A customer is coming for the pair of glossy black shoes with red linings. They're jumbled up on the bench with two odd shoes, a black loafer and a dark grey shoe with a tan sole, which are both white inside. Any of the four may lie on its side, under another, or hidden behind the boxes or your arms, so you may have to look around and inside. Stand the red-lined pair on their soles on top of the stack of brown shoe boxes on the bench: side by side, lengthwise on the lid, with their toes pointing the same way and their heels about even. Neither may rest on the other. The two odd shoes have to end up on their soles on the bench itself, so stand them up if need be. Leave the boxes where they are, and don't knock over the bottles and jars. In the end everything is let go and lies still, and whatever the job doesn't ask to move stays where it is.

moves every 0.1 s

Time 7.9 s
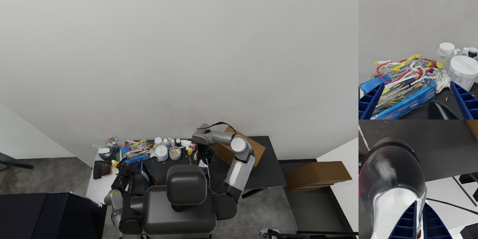C556 R555787347525591468597477510007e582692337 L422788357524526594597500476102e437776234

R528514511504487502493
R524513508503490501493
R523515507503489500493e517512496
R526519510504486501493e519515495
R519516505502490501493
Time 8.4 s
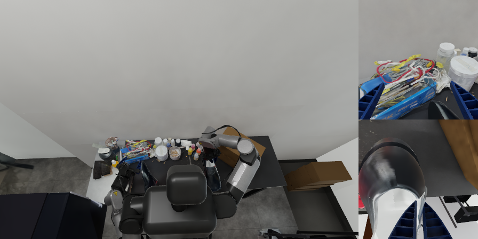C556 R567795352529594480593477530007e590695334 L422788357524526594597500476102e437776234

R517518506502489500493
R520523510504485500493
R516517505503491500493e513514496
R511520503501494500493e510519499
R509528507501494500493
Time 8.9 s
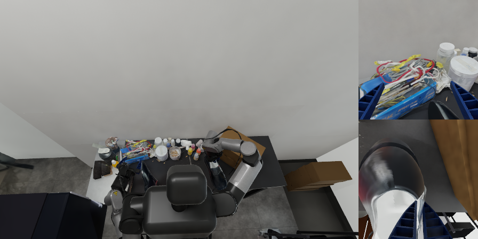C556 R574804357531594491586476545007e594701333 L422788357524526594597500476102e437776234

R511530506501494500493
R507525503501497500493
R504521501e502520502
R502519501e502521502
R501516500
